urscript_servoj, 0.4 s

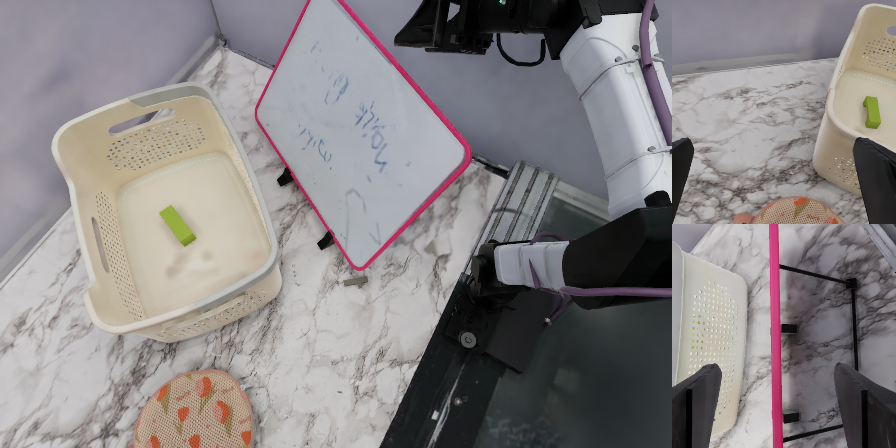R joints -54 70 76 -44 -39 12, 269 -484 311, 86 -13 -49, -41 -73 -54, 67. L joints -28 52 59 -10 -10 -7, 311 184 381, 96 -28 -6, -27 -96 11, 92. Camera 136 -8 754, 19 -35 -92, -87 -49 1
servoj([-0.9339, 1.2167, 1.3179, -0.7650, -0.6762, 0.2075]) # right
rq_move(70) # right
servoj([-0.4839, 0.9039, 1.0347, -0.1811, -0.1704, -0.1299]) # left
rq_move(0) # left

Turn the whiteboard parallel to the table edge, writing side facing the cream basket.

servoj([-0.8161, 1.1921, 1.1534, -0.5856, -0.5854, 0.2930]) # right
rq_move(108) # right
